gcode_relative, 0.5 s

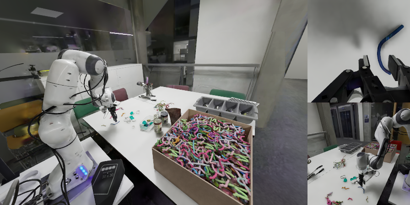R 405 291 51, 1 -3 -100, 17 98 -3, 34. Camera 6 -647 641, 66 63 -41, 66 -74 -7

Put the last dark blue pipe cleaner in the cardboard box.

G91 G1 X-0.1 Y-0.1 Z-17.8 A0.1 B0.1 C-0.2 S33.8
